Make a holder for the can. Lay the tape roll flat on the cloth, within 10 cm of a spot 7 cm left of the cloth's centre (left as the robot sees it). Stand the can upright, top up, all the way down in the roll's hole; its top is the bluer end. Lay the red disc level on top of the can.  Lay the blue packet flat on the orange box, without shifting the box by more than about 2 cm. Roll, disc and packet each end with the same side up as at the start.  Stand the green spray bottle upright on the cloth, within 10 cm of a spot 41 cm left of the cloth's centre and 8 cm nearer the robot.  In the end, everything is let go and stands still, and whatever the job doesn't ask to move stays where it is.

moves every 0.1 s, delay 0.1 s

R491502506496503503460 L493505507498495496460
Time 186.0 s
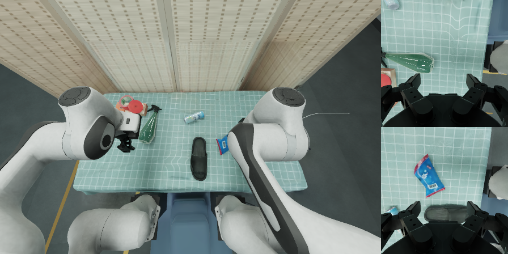C567 R556649290501600497500497400085e556562175 L433648293502600499500499400085e429562176

R482505513492506506460 L486510514497490493460
R468509523486511511461 L476518526494483487461
R458512530480514514470 L468525537492477482471
R449516538475517516479 L462532547489472478481
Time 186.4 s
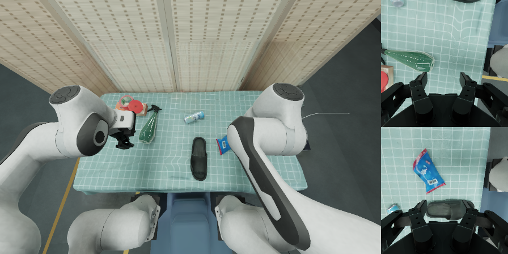C567 R549649293492599491492490401053e556559184 L427650296512599497513496401051e429560183

R444518544472518518489 L458536553488470477491
R441519548470519519500 L456539558487470476500
R441519549470520519500 L454540560487471476500
R441519550470520519500 L454540560487471476500
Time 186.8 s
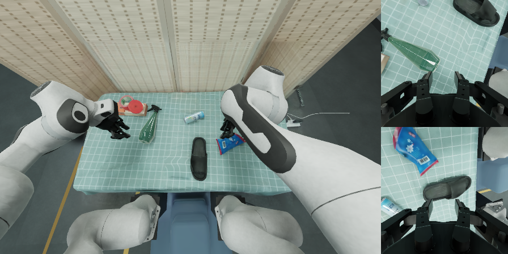C567 R533654304469591472479464409042e556555209 L415659309538593496541480411042e425556205

R442518550470520520500 L453539558487472476500
R442517550470519520500 L454538557487472476500
R443516550471519520500 L453537557488473476500
R443516550471519520500 L453537557488473475500
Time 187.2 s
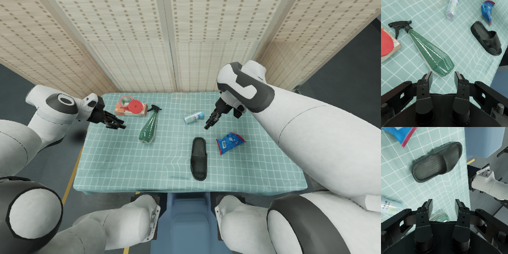C567 R515658317444572459472437428042e555559236 L402668323559580503559458431042e419559232

R444515550471518520500 L452538557488473475500
R444515550472518520500 L452539557488472475500
R444515550472518520500 L453539558487471475500
R443515549472518520500 L463542559487472475500
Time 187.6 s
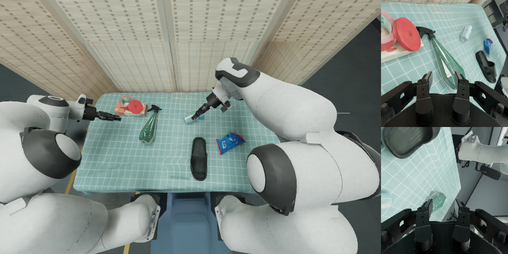C567 R498663330423547457475416453042e554569256 L388677338575564517564437456042e410570254

R444514548472518520500 L474545561488474476500
R443514547473517521500 L496543552491482481500
R442513546473517521500 L514539543494489487500
R440511539476515519500 L517524529496495492500
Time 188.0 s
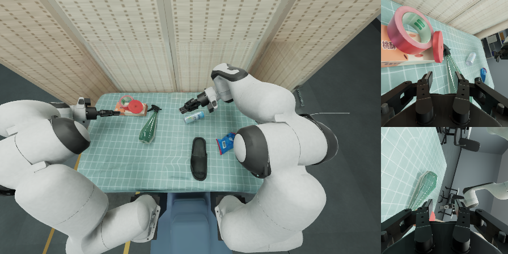C567 R480667343408520466486403480042e552581270 L384690351580552529559423476042e402583266

R438509532479513517500 L512511519498497495500
R444506520486509511500 L503502512498498498500
R450505512491506506500 L498500508
R467503508495503503500 L497500507
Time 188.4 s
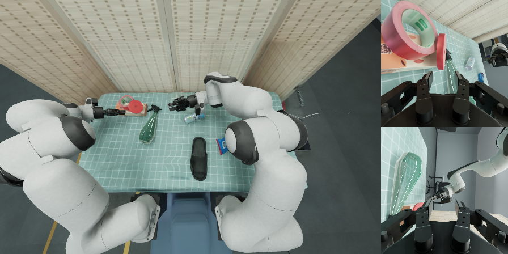C567 R463669348404502473499400497042e550590277 L387693354582549529556420477042e401587269

R481501507497502501500 L498501505
R492501508498502500500 L499502504
R498502509498502500500 L499503503
R498503508498502500500 L499504502
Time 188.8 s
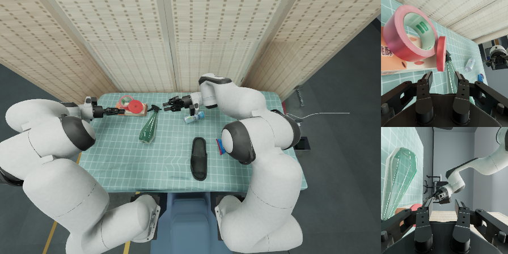C567 R459669348404500473500400498042e548592278 L387692355582549530556420479042e401587269

R498504507498502500500 L500503502
R498504506
R499504504
R499502502
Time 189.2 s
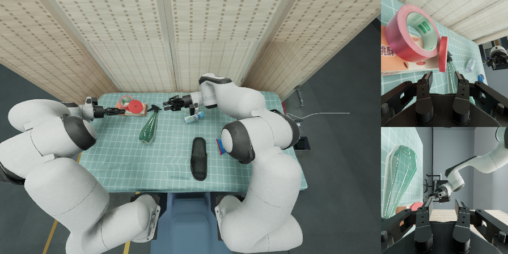C567 R459670350403500475500400500042e548592278 L387693356582549530556420479042e401588270

hold
hold
hold
hold
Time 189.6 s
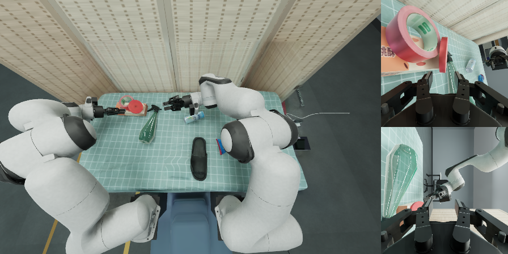C567 R459670350403500475500400500042e548593279 L386693356582549530556420479042e401589270

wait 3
L501504502503503498500
L501508504505507497500
L505513508506507497500
L509518511505506498500
L514520512504505499500
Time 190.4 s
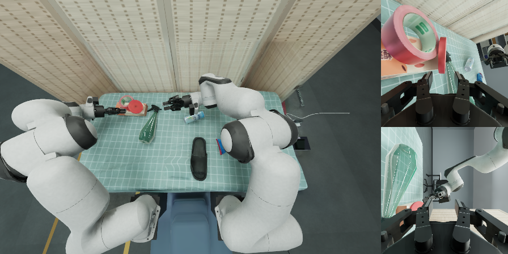C567 R459670350403500475500400500042e548593279 L388695357584547528553419476042e400591272

L517519513504503499500
L519516510504502500500
L520515507504502501500
L515511504503501502500
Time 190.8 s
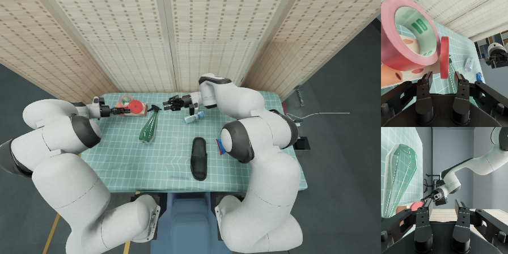C567 R459670350403500475500400500042e548593279 L394699360586544526550418474042e400594274

L510507501503501503500
L505505499503500503500
L501504498503500503500
L500504497503499503500
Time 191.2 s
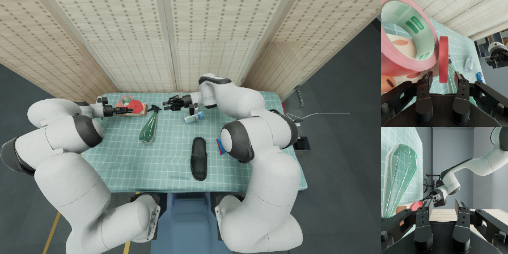C567 R459670350403500475500400500042e548593279 L396700361586544525550418473042e401595275

L500504497503499503500
L501504497503499502500
L501503497503500502500
L502501498
L502499499
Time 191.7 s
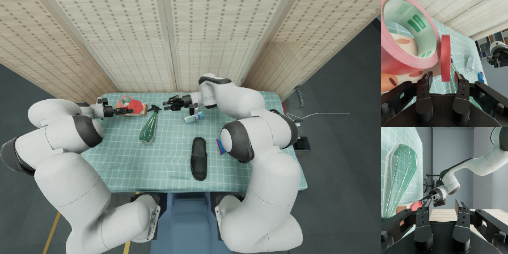C567 R459670350403500475500400500042e548593279 L396701360585545526551419472042e401595275

L502498500
L502498500
L501498500
hold
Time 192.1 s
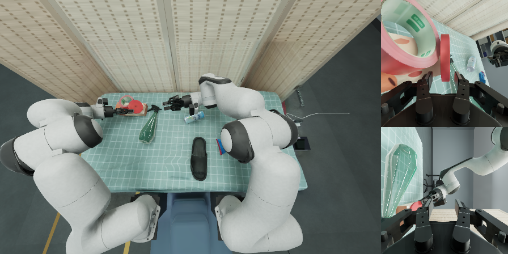C567 R459670350403500475500400500042e548593278 L397701360585545526552420471042e401594274

hold
hold
hold
hold
L500501499499500500460
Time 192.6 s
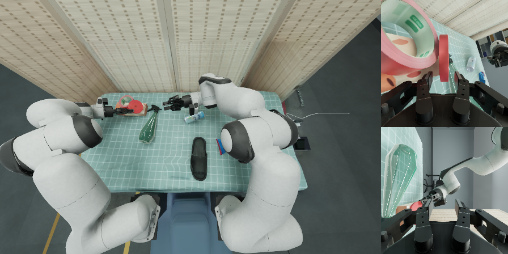C567 R459670350403500475500400500042e548593278 L397701360585545527552420471042e401594274

L500501500499500500460
L500501500499500500462
L500500500499500500472
L500500500499500500482
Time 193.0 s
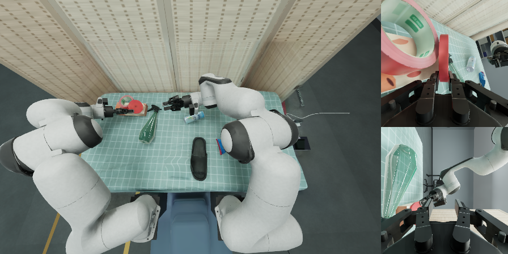C567 R459670350403500475500400500042e548593278 L397700360585545527552420471015e401594274

L499501500499500500485
L499501499499500500485
L499501499499500500485
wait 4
L501491498
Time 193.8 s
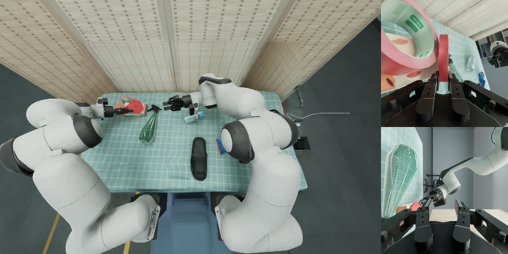C567 R459670350403500475500400500042e548593278 L397700360585545527552419471015e402593274

L503481497
L506463495499500499490
L508446493
L524439478494501489490
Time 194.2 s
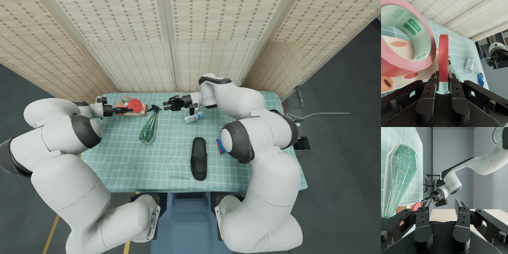C567 R459670350403500475500400500042e548593278 L397695361585545527552419472015e402590272

L539439462490501480490
L552448448485502472490
L558457441483501468490
L561461441483500466490
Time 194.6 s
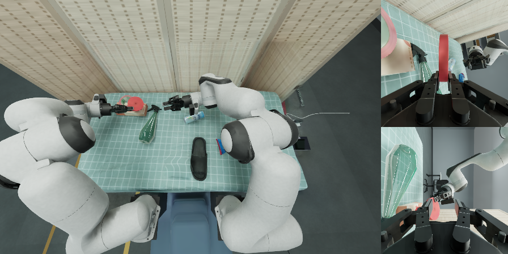C567 R459670350403500475500400500042e548593278 L409680350593529521533407484015e404583267

L562461445483499466490
L556465462488498472490
L550469476492497480490
L532475490496497487490
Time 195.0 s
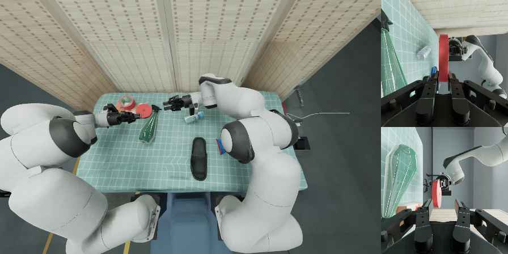C567 R459670350403500475500400500042e548593278 L426675336598506517506400499015e405579263

L518479496499498492490
L506482500501498495490
L501484502501498496490
L500486503501498497490
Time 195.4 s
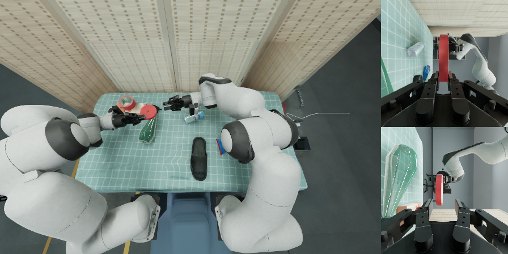C567 R459670350403500475500400500042e548593278 L431673335598503518503400502015e407577262

L500487503501498497490
L500489501501499497490
L500492500
L500496500
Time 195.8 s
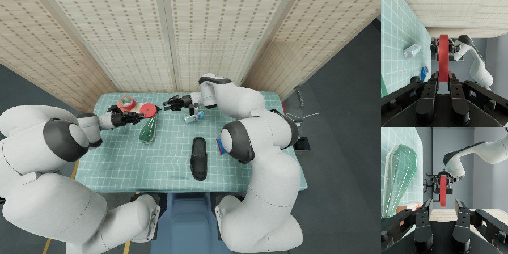C567 R459670350403500475500400500042e548593278 L431670335598501519501400501015e407576261

hold
hold
hold
hold
hold
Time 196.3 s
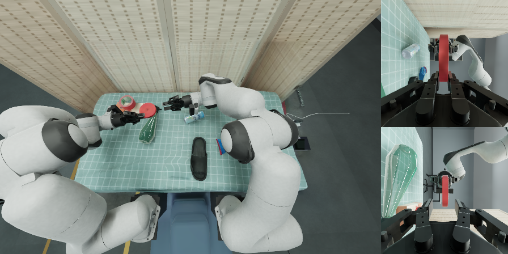C567 R459670350403500475500400500042e548593278 L431669335598500519500400501015e407576261

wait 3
R489499497
R479497493
R472498491
R468498492
R469498494
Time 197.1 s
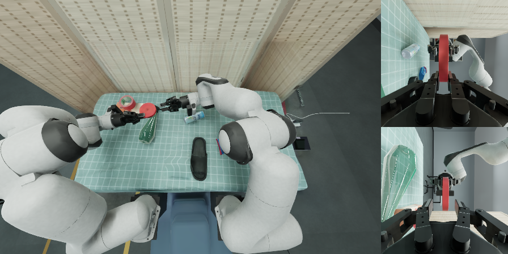C567 R453670347404501473499400499042e545593278 L431669335598500519500400501015e407576261

R471499495499503501500
R481498498499503501500
R490498500498503502500
R497498502498503502500
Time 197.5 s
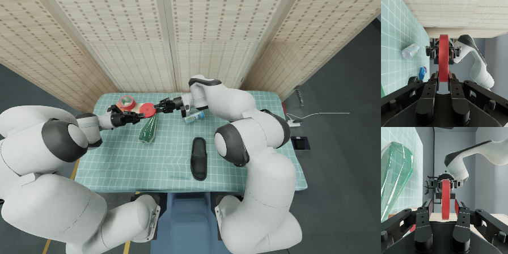C567 R445670345404502473498400499042e543592277 L431669335598500519500400501015e407576261

R500498504498503502500
R500498504499503502500
R500497504499503502500
R500498503
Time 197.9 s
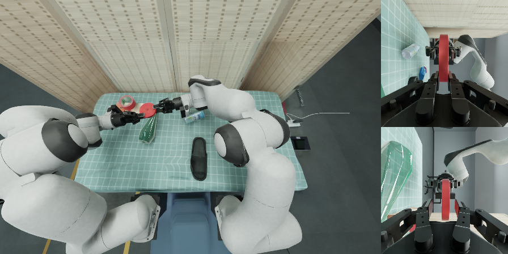C567 R445670346403501474499400500042e543592277 L431669335598500519500400501015e407576261

R500498501
hold
hold
hold
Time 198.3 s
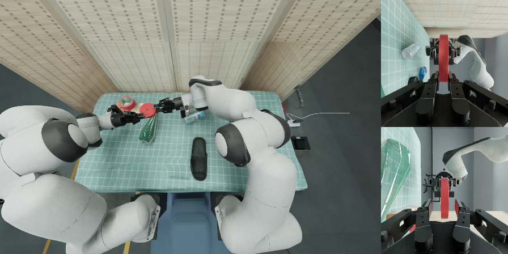C567 R445669346403500475500400501042e543592277 L431669335598500519500400501015e407576261

hold
hold
R500500500500500500460
R501500501500500500460
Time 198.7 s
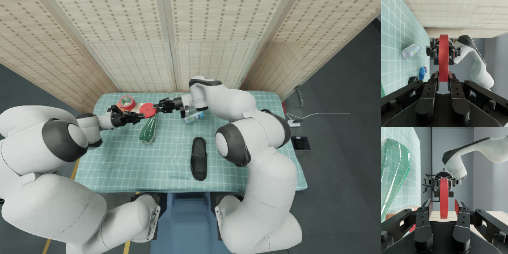C567 R445669346403500475500400500038e543592277 L431669335598500519500400501015e407576261

R501500501500500500462
R501500500500500500471
R500500500500500500480
R500500500500500500485
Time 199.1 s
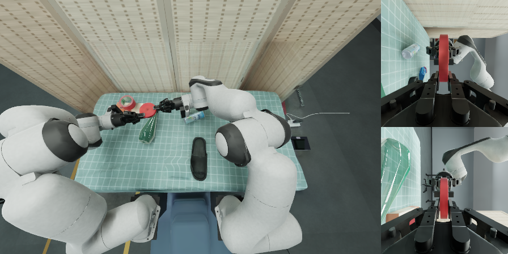C567 R445669346403500476500400500015e543592277 L431669335598500519500400501015e407576261

R500500500500500500485
R500500500500500500485
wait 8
L500500499500500500540
L499500499500500500540
L499500499500500500540
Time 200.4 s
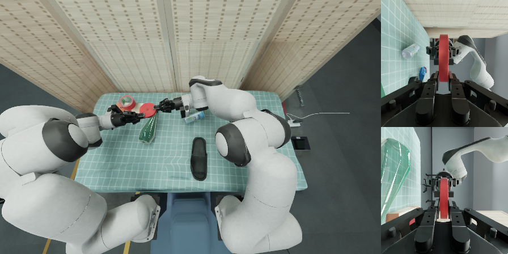C567 R445669346403500476500400500015e543592277 L431669335598500519500400501026e407576261

L499500499500500500534
L487500497500500500524
L474500494500500500515
R513500502 L457500494502503504506
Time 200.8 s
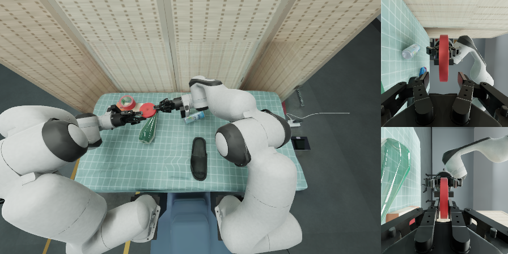C567 R445669346403500476500400500015e544592277 L429669336598500520500400501060e405577261

R525500505 L444501493504506507500
R548500500500503500490 L450501502509513515500
R567499493500504500490 L462502511513519522500
R581498479500507500490 L475504518515523527500
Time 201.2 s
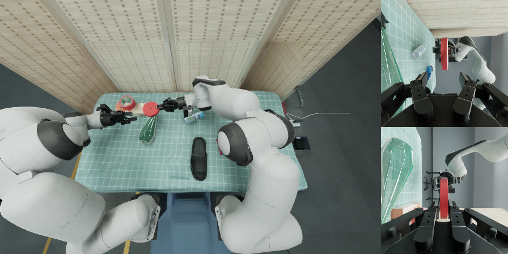C567 R455670349402500480500400500015e547590276 L413670336598511514512401495060e402578261

R586497467500509500490 L483506524517525529500
R587495458500510500490 L484509526517526531500
R585494454499511501490 L483511526518526532500
R583492453500512501490 L480512526518525532500
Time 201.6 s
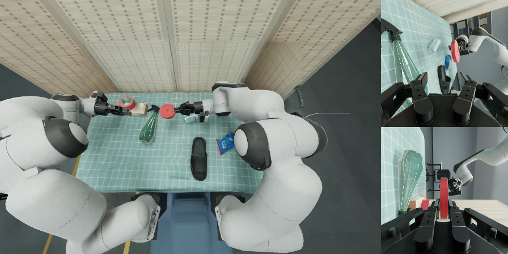C567 R481672342400501492499400500015e557581270 L409670343592538496536410474060e405579263

R581492454500513501490 L477511526518525532500
R580491456500513501490 L475510525517525531500
R580491457500512502490 L474509525517525531500
R580491458500512502490 L474508526517525532500
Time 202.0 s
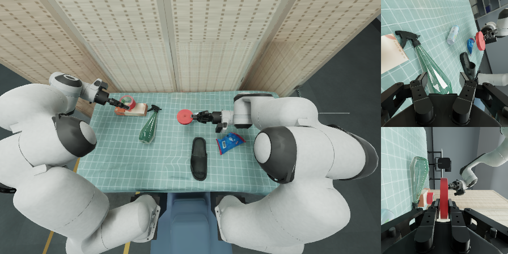C567 R507673331400501509499400501015e565573260 L404672351573566485552431450060e410580266

R580492458500511502490 L474507526517525532500
R579492459501511501490 L474505525517525532500
R579492460501511501490 L475502524517525531500
R578492461501511502490 L474499522517525531500
